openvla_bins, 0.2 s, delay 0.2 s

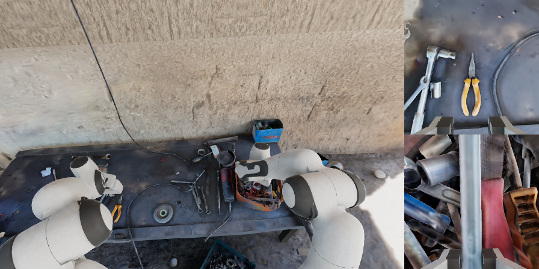R 278 269 1171, -4 76 65, 86 35 -36, 18. L -488 304 1033, 3 68 73, 100 -2 -2, 29. Camera 1133, -3 -68 -73

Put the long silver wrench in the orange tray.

128 128 128 129 128 129 107 128 128 128 128 128 128 96
